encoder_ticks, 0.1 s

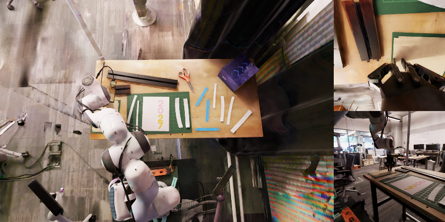R joints 22 44 9 -83 -6 124 -54, 617 355 21, -9 1 -100, -99 6 9, 20. Camera 225 -60 1308, 24 -1 -97, -3 -100 0
2303,2548,2149,1107,1980,3462,1434,20

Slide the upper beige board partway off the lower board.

2304,2560,2144,1139,1974,3446,1441,20
